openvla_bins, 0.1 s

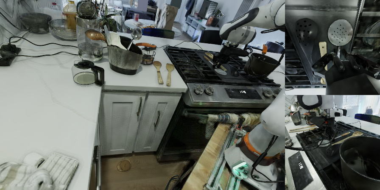R 565 -220 1057, -18 69 70, -98 -4 -21, 30. Camera 447, 16 -76 -63

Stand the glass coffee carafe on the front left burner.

129 126 126 128 128 128 92
